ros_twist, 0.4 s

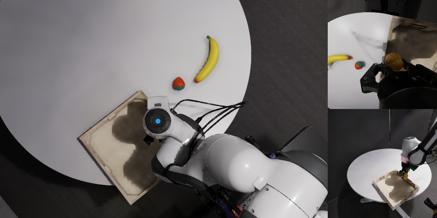R 529 90 88, -1 -2 -100, -13 99 -2, 55. Camera 458 139 1480, 8 -7 -99, -65 -76 0

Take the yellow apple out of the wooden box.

twist: {linear: {x: -0.025, y: -0.114, z: 0.001}, angular: {x: -0.01, y: 0.00, z: 0.15}}
gripper: {position: 0.015}
